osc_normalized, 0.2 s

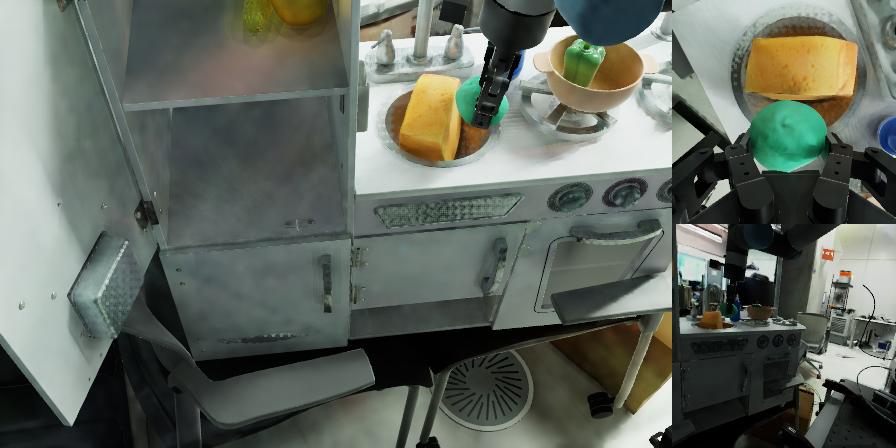R 752 -46 156, 8 4 -100, 74 -67 4, 55. Camera 248 402 725, 56 -27 -78, -43 -90 0

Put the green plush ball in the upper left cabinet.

[0.001, 0.000, -0.002, 0.000, 0.000, 0.000, 0.65]
